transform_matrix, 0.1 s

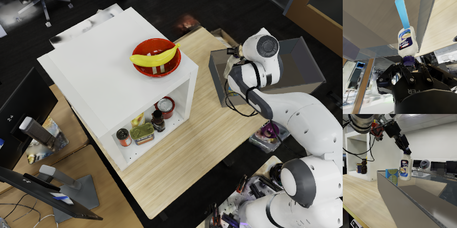R 565 -353 229, 48 -40 -78, 64 77 0, 42. Camera 189 366 1078, 34 -30 -89, -64 -76 1
matrix: -0.597 0.643 0.479 0.565 0.505 0.766 -0.398 -0.353 -0.623 0.004 -0.782 0.229; gripper: 0.042

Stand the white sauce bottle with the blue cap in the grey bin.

matrix: -0.590 0.637 0.495 0.567 0.492 0.771 -0.405 -0.344 -0.640 0.004 -0.768 0.186; gripper: 0.002
